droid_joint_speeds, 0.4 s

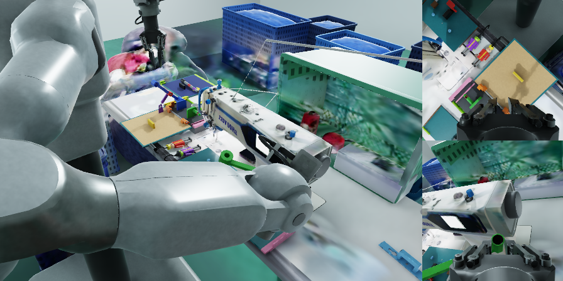R joints 38 -34 -92 109 75 -18 -33, 366 -429 205, 70 44 -56, 30 -90 -33, 23. L joints -53 -28 85 -114 -11 1 76, 385 228 274, 0 -13 -99, -70 71 -9, 21. Camera -124 -763 711, 50 65 -58, 80 -61 0

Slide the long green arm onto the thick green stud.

[0.01, 0.00, -0.03, 0.17, -0.04, 0.01, -0.04, 1.00, -0.09, 0.09, 0.13, -0.14, 0.02, -0.18, -0.18, 0.76]
